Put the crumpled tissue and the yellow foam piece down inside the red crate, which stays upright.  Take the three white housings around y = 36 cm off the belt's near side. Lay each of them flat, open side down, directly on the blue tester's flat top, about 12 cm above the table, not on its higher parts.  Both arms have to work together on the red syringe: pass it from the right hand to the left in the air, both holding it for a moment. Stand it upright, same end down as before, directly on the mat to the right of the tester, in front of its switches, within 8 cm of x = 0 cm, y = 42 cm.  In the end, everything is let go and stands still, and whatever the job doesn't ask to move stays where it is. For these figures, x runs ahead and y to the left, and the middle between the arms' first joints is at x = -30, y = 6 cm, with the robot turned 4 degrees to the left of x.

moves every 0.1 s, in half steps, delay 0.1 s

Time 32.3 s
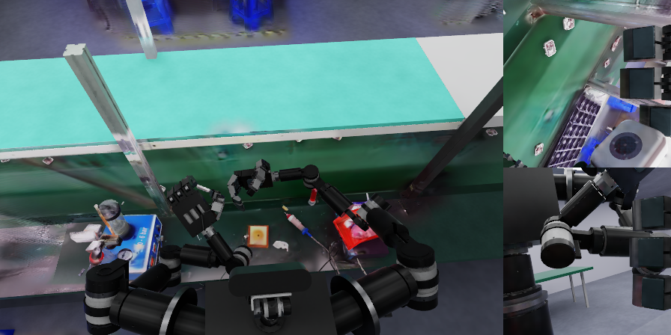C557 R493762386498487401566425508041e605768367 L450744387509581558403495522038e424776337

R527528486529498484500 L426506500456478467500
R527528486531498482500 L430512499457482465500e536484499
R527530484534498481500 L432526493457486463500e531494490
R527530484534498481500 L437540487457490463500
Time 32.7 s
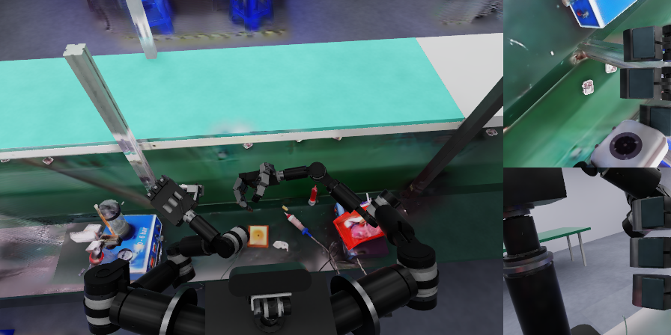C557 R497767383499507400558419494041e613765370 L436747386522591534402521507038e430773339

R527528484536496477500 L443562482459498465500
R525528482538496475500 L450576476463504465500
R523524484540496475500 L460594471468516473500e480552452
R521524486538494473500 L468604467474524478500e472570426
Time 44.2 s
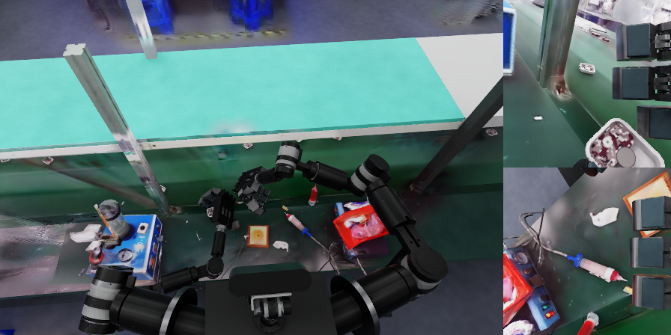C557 R509779384568561459507439421041e590725381 L452824401420558514476448582028e400796305

R500502498 L592494427508542525500
R500504498 L594494431506540525500
R500504500502498500500 L596494431506540525500
R498504498 L597494433506540523500
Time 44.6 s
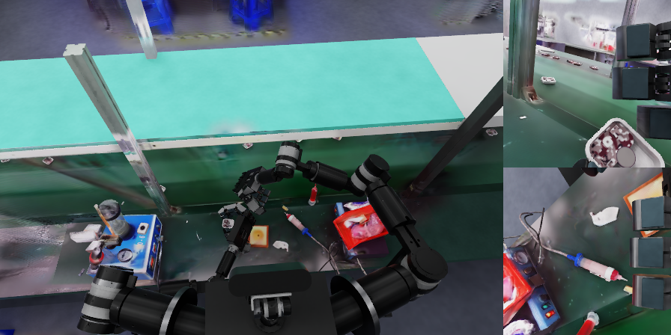C557 R509779384568561459507440421041e590725381 L471823386419541542512442581028e398797302

R498506496 L599496435506540521500
R500508496 L601496440507538519500e515498515
R500510496502498500500 L603494442505538518500e521496520
R499520490504496500500 L604490450505540516500
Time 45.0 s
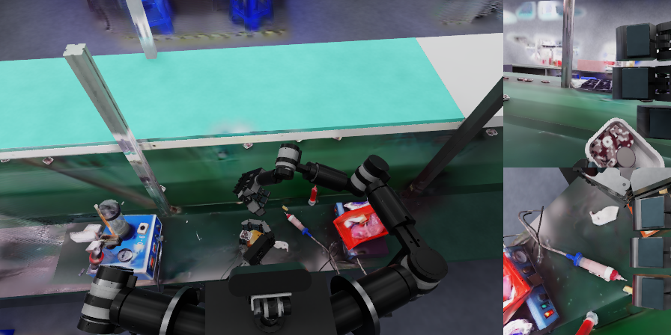C557 R509780383569562461508441420041e590726381 L495822371431524568547443568028e401796303

R499528486504494498500 L606488454505540512500
R498548478506492498500 L593478467506536506500
R496564470508490499500 L578470480504534500500
R495578461510486499500 L548464498504526494500
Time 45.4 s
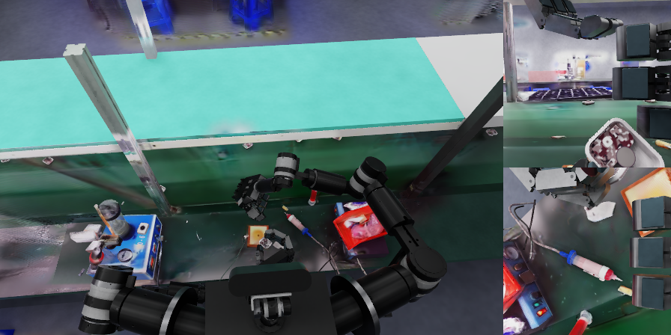C557 R508788381571563467511444418041e590729380 L513818364449519584565445552028e404795308

R495586458510484499500 L523462510503518492500
R497570466508486499500 L507468513502510494500
R498550476506490498500 L499478510502506494500
R499524488 L498490506
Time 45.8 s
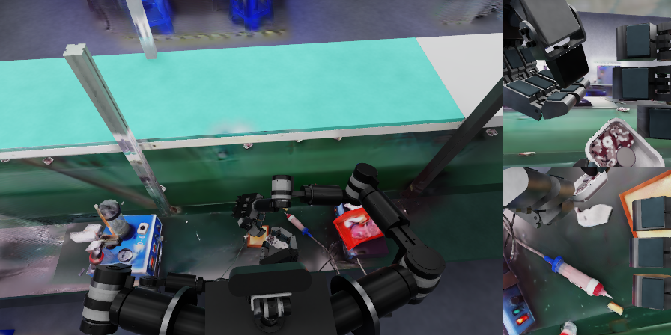C557 R508803373574563478518449416041e590737378 L518811365460520589568441544028e402793314

R498506496 L498496504
hold
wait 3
R508508495506502500500
R519512491510502501500
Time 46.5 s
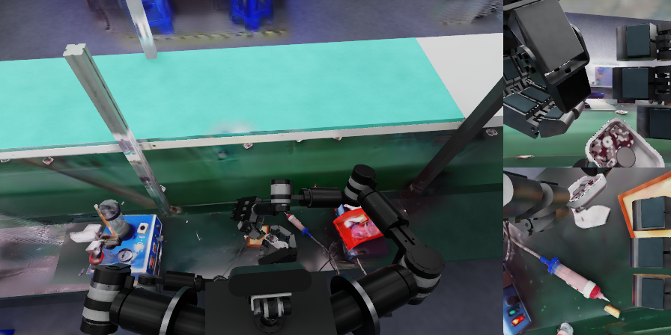C557 R508805372574564480519450415041e589739378 L518810366460519590567440543028e401793316

R531522492514502499500
R539528491514504499500
R537528493510502499500
R530524496
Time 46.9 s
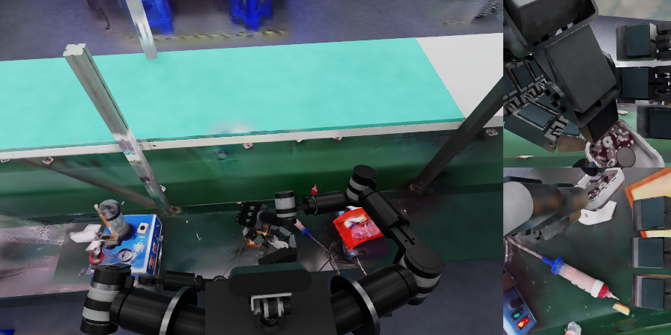C557 R514810369574566484518459411041e592740378 L518810366460519590567440543028e401793316

R518516499502500500488
R510510501500500500488
R504504502500500500490
R502502502500500500486
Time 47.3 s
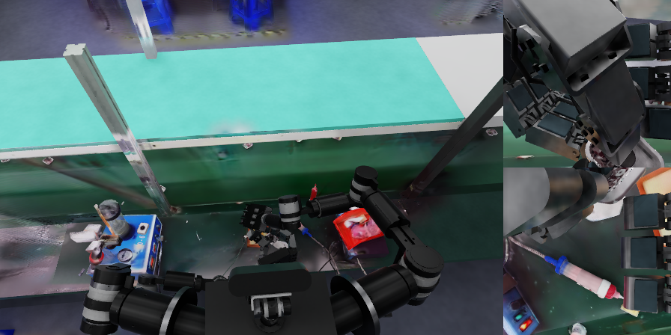C557 R517812369574566485518459410022e595742378 L518810366460519590567440543028e401793316

R500502502500500500495
R500502502500500500493
hold
hold
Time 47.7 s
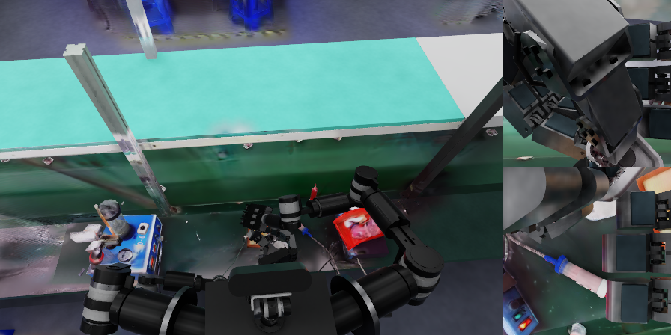C557 R517813369574566485518459411005e595742378 L517810366460519590567439542028e401793316

L500502500500500500517
L500502498500500500517
L505502492500500500519
L509506487500500500514
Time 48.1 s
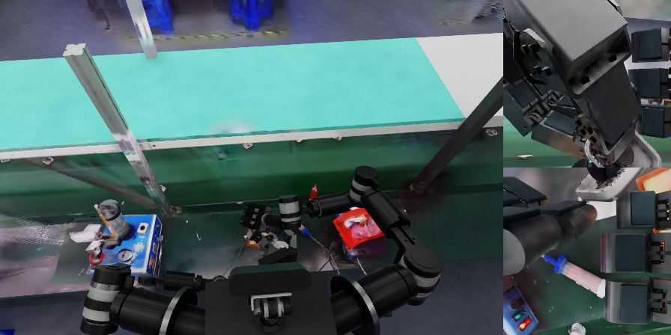C557 R517813369574566485518459410005e595742379 L518810366461520590567439543055e402793315

R500498500498500502500 L520506473500500498505
R498494502496502502500 L531502462
R490482505483506509500 L529486462495500490500
R481470507473508514500 L523472468491500481500
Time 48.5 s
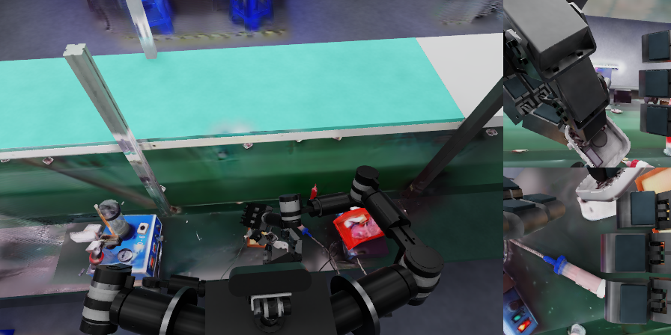C557 R516812369572566482518456412005e597742379 L522811360461521590566439543060e405794313

R477454512462512521500 L505448482492500473500
R469444512452516526500 L495432492488498467500
R467440514448518528500 L488424499489496465500
R467438514448518528500 L488422499489496465500
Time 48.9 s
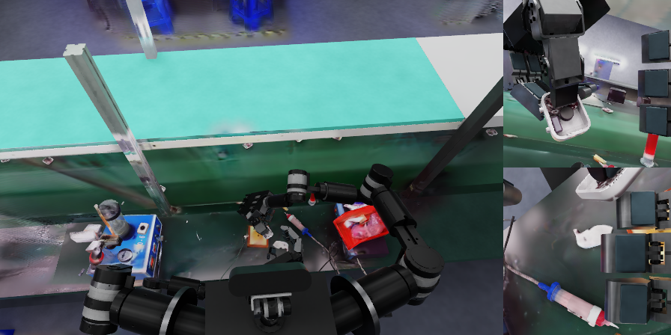C557 R511802372559568456519436426005e605742380 L524800356467536587552430549059e406794313

R467438514448518528500 L486418503491496463500
R465438511448516530500 L486416505491494461500e499494518
R465440511448516530500 L481414511493494459500
R465440511448518528500 L477414512493494457500
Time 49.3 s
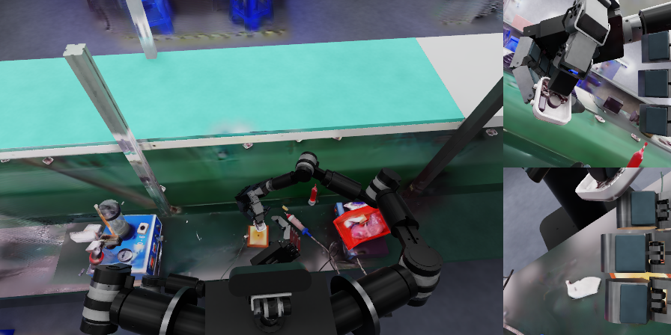C557 R504790375539555426527417452005e609746379 L520783357476551583529423556059e405793315

R467438514448518528500 L471414516495492456505
R467438514448516528500 L467416517496490452505
R465438511448516528500 L458418523498490450500
R465438511448516530500 L450420526498492450500
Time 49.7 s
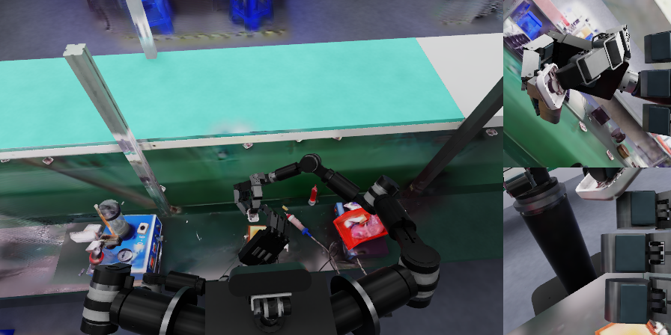C557 R496776378517525405542411484005e607755375 L513764360494561579494421561063e405792317

R465438511448516530500 L440426529498492448500
R465440513448518528500 L431432531500490446500
R465440513448516528500 L423440534502490444500
R467440514448516528500 L417444536502492442500
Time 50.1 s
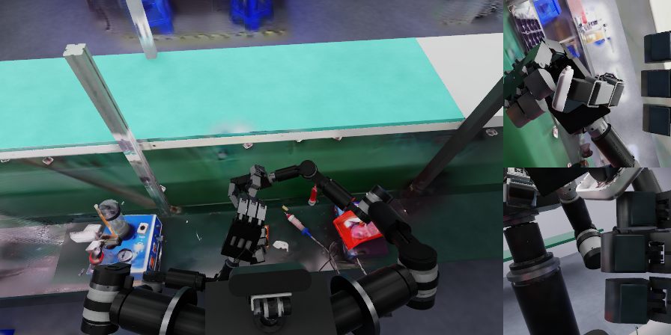C557 R489763380504489401560421511005e603764370 L499749367514560579460431560064e405792319

R469442512452516526500 L415450536502492444500
R471448512456516525500 L417456536502492448500e503492518
R477460508466512519500 L436470527501494460500e503492516
R483472507475508514500 L454478519502496472500
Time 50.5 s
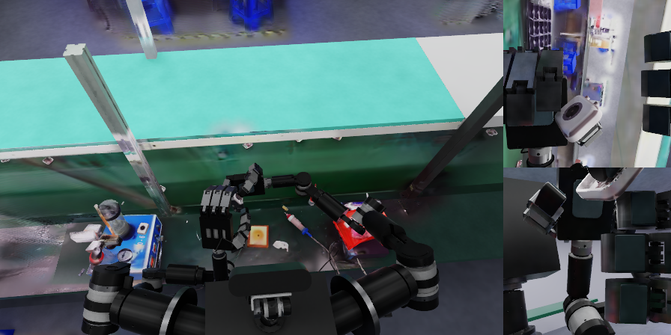C557 R483754382498462408573437525005e599771363 L484740373530551580437448557064e405791321

R494486506487504507500 L477490508501498486500
R498496502 L494498502
hold
hold
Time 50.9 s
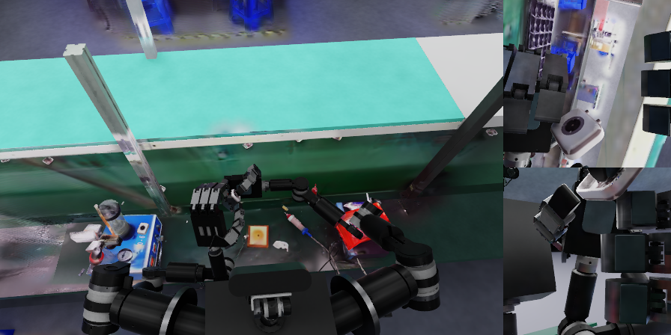C557 R481751383498454411576442529005e597774361 L480739375534548581431454556064e405790322

L504508506
L505516512498498502500
L506528523498496502500
L510536529498494502500
L508534529
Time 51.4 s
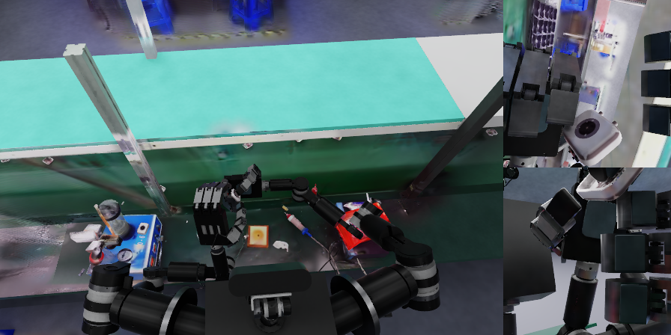C557 R481751383498454411577442528005e597774361 L482743378532549581431453555064e406790322

L506530527
L502522520498498500494
L499512514498498500494
L497504508500500500491
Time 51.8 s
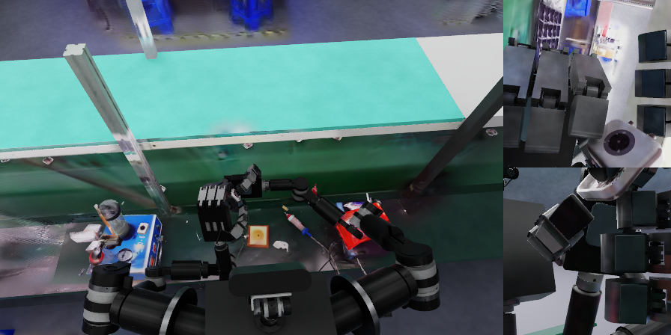C557 R481751383498454411577442528005e597774361 L483749383530551581430454555058e408790322

L498500504500500500488
L498500502500500500489
L498500502500500500487
R502500500
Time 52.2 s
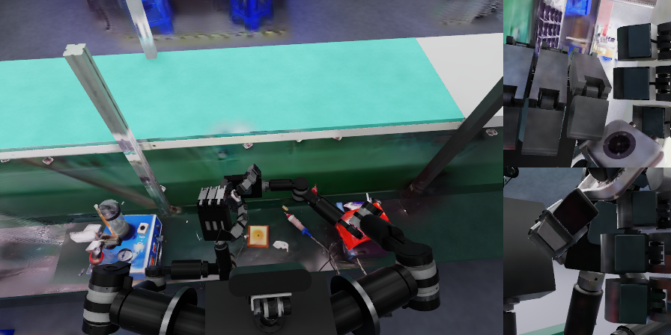C557 R481751383498454411577442529005e597774361 L483749384531551581430454555034e408790322

L500498500500500500495
R502498502500500500513
R504498502500500500513
R506498502500500500518
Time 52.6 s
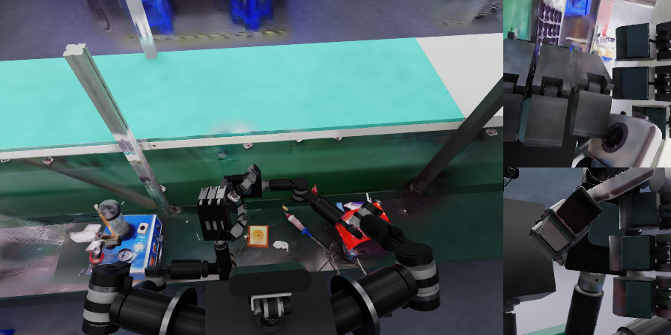C557 R481751383498454411577442528018e597774361 L483749384531551581430454555029e408790323

R506496502500500500515
R505502510500500500513
R505508518500500500508
R502512530
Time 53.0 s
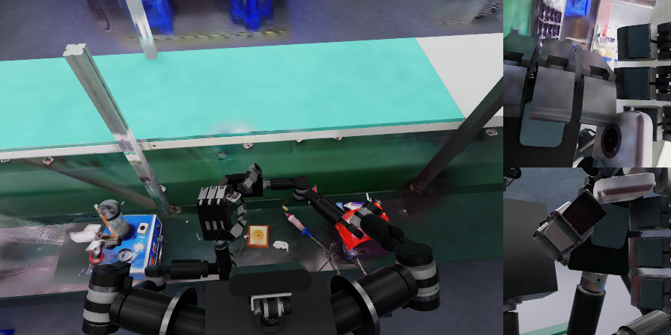C557 R483752385498454411577442528042e596772362 L482749384530551581430454555028e408790323

R501516538
R500514532
R500510524
R501504512
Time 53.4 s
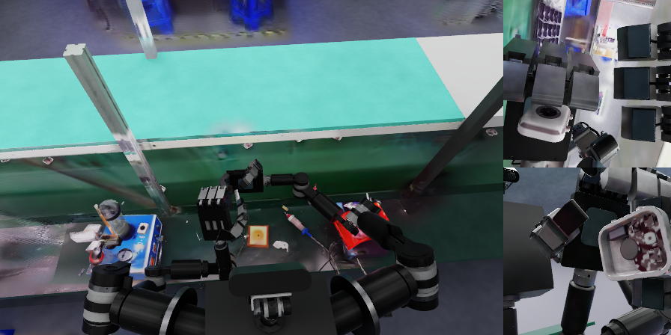C557 R483755392498454411577442528041e592769363 L482749384530551581430454555028e408790323

R500500504
hold
hold
hold
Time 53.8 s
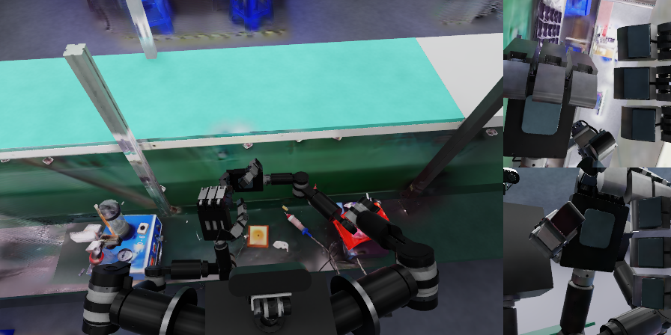C557 R483755392498454411577442528041e591768363 L482749384530551581430454555028e408790323

hold
hold
hold
R508510495508498497500 L494504502496498504500
R517520489517496493500 L488510503489494507500
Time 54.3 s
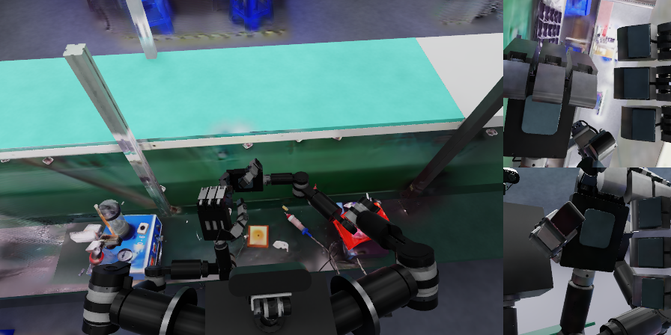C557 R483755392498454411577442528041e592768364 L482749384530551581430454555028e407790322

R531536484531494486500 L477516506481490511507
R540548477542492481500 L471520508477490514507
R546554475548492480500 L467524508473488516506
R548558472550492478500 L463526509469486518507
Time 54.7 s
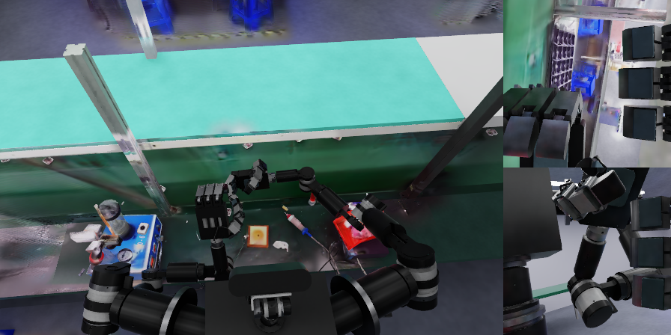C557 R491764387500482402568428513041e601767367 L476753386516567573430456556039e405792319

R544556473552492474500 L463528507467486515506
R542552475552492474500 L463528507467486514507
R538544479552494474500 L461530507467488514507
R534540481550494472500 L458532505467488514506
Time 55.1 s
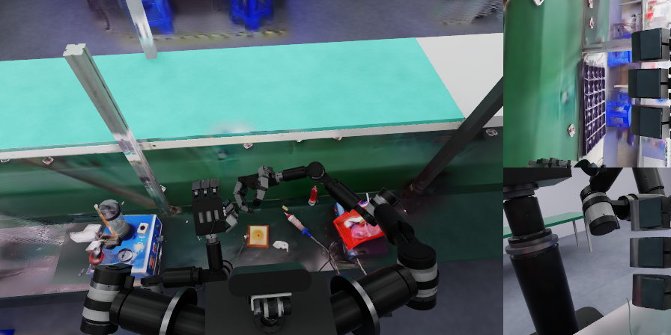C557 R498773382505515401555417490041e612763371 L468758387501582558429460558048e405793315

R525532484550494470500 L456536503465488511507
R521528486550494470500 L454536500465490509508
R517518491549492468500 L450538498465492509508
R514512495549490466500 L448540496463494509508
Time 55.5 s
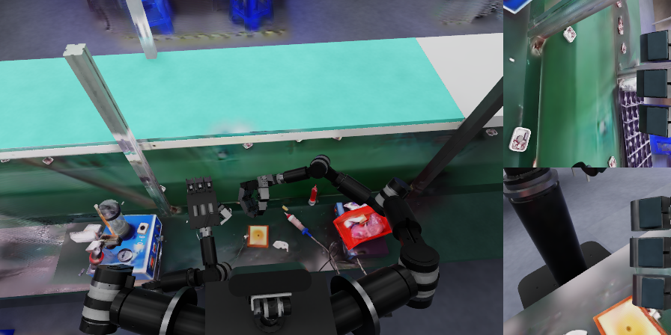C557 R504780378519549415534416459041e617751377 L456766387487594531427470561063e407795310

R510504503547488465500 L444542492461496509500
R508500507543488463500 L441542487461498509500e496502498
R507494515541486461500 L437544481461502507500e488502499
R509490519539484459500 L434544477461504505500
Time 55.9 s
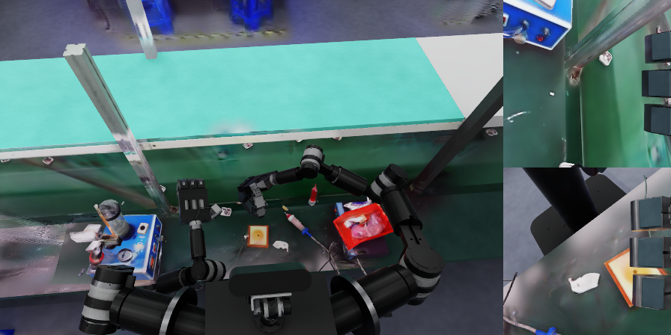C557 R506780378538564433520424438041e610739381 L445774385481598507427481566064e407795308

R508490521535484461500 L434540475463506505500
R510490523531484464500 L438538473463508505500
R509492519522486474500 L454528478474506504500
R505494512513490481500 L469520484482504503500
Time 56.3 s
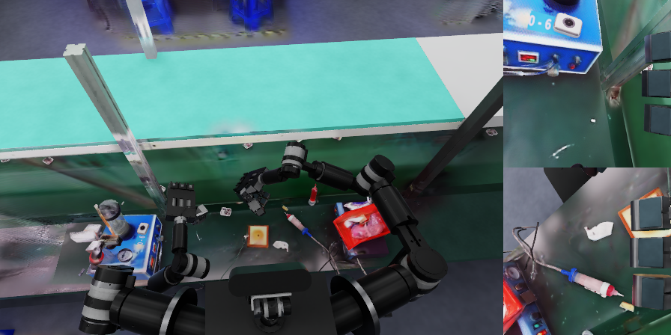C557 R508779383563564455509437423041e595726382 L432782380476595482431496572064e404796307

R504498506507496490500 L485510493490502501500
L496502498
hold
hold
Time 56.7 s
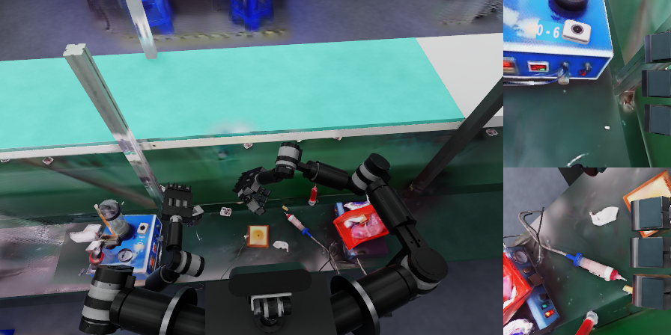C557 R509779384568562460508440420041e591723381 L429784378474594476432500573064e403796308

hold
L515506513496506502500
L528514526494512504500
L547532542489520507500
L560548551485526509500
L566568549487528509507
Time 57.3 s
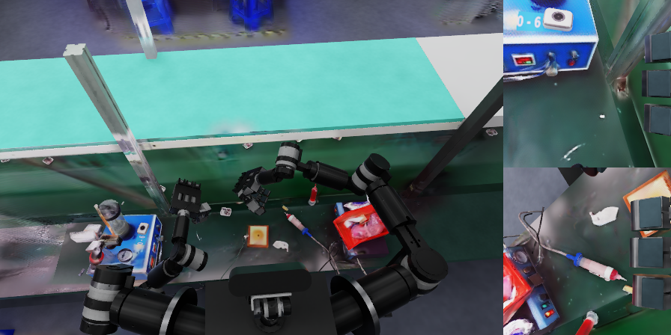C557 R509779384568562460508440420041e591723381 L436789385468591473440503580064e403795312

L565582547493526510507
L563590541499524512500
L563592539501524510500
L567592537503522510500
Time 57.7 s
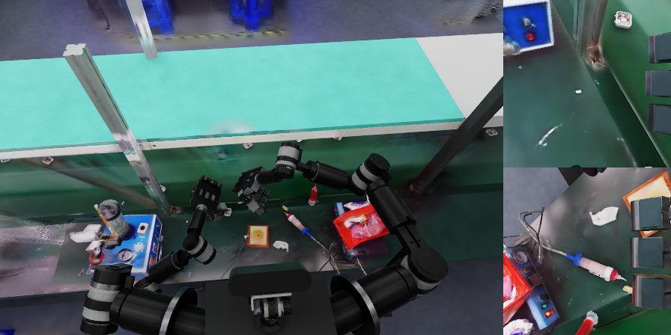C557 R509779384568562460508440420041e591723381 L452808396456587478458501591070e400794314

L569588539507520511500
L571578538509518511500
L567570537509518511500
L552552528508514507500
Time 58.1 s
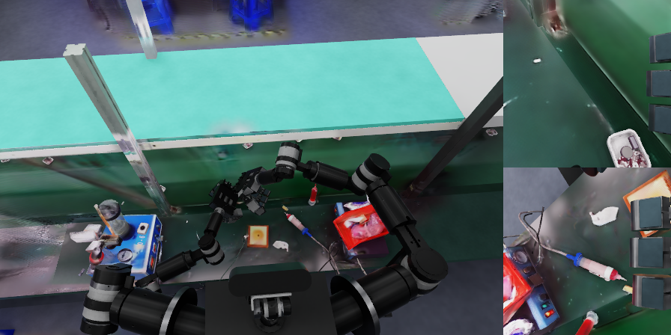C557 R509779384568562460508440420041e591723381 L466826404448584489471494595070e402794315

L537534521504508504500
L519516512
L506502502
hold
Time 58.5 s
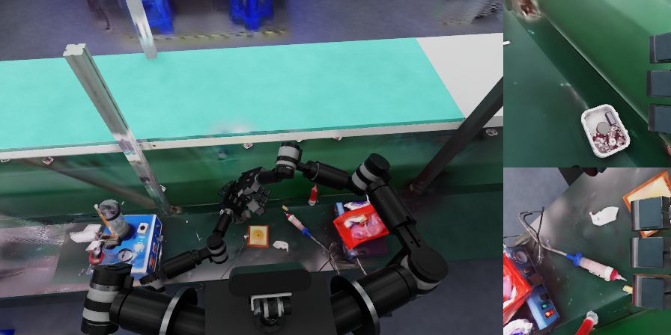C557 R509779384568562460508440420041e591723381 L471831407446584492474492596070e404793317

hold
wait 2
L490504503500498504500
L477508508499494508500
L469516512499492510500
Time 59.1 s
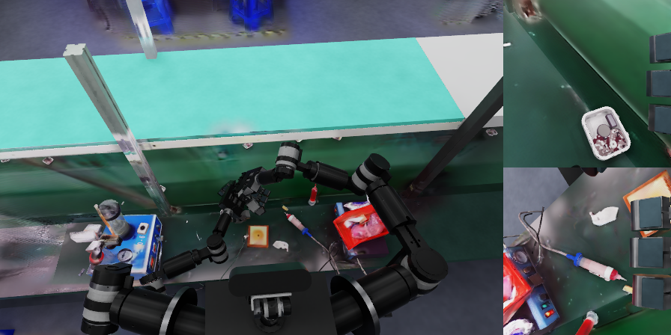C557 R509779384568562460508440420041e591723381 L469831407445583491473492596070e404793317

L465524513497492510500
L471528510497492508500
L481528507500494506500
L492526505
